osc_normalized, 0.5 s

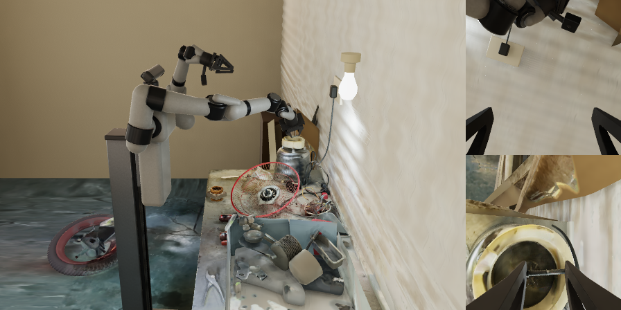R 560 263 207, 22 54 -81, 94 12 33, 34. L 273 242 498, 93 -2 -36, -9 95 -31, 89. Camera 475 -1756 837, -9 94 -34, 100 10 0

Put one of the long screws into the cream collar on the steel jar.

[0.009, 0.007, -0.063, 0.000, 0.000, 0.000, 0.33, 0.000, 0.000, 0.000, 0.000, 0.000, 0.000, -0.98]
